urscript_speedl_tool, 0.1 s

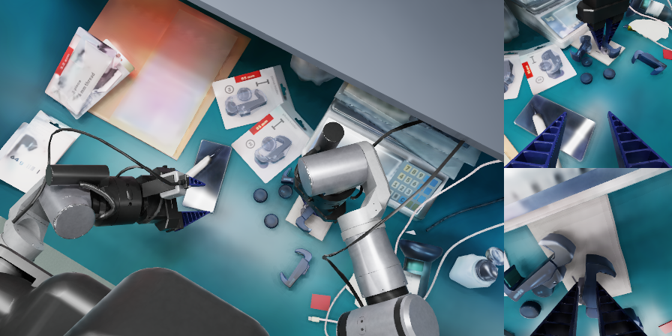R 130 1066 188, -1 100 0, 67 1 -74, 23. L -99 991 193, 80 58 15, 18 0 -98, 56. Camera 1092, 0 97 25, 100 0 0

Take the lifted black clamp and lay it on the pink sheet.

speedl(in_tool([0.006, 0.021, -0.069, 0.00, 0.00, 0.00]), a=5) # right
rq_move(255) # right
speedl(in_tool([0.000, 0.000, 0.000, 0.00, 0.00, 0.00]), a=5) # left
rq_move(117) # left
